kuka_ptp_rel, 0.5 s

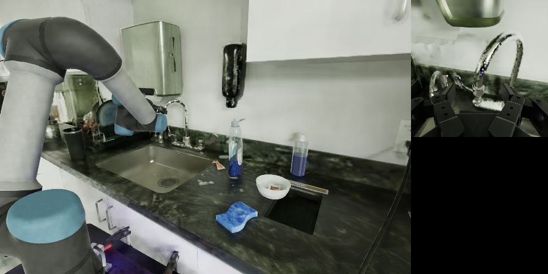R joints -158 -64 106 -199 -99 4, 655 363 238, 91 19 -37, 21 -98 0, 68. Camera -109 -457 410, 79 54 -28, 56 -83 -1

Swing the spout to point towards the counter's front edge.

PTP_REL {A1 -0.49, A2 2.89, A3 -3.43, A4 0.91, A5 0.42, A6 -0.25}
GRIP(42.4)
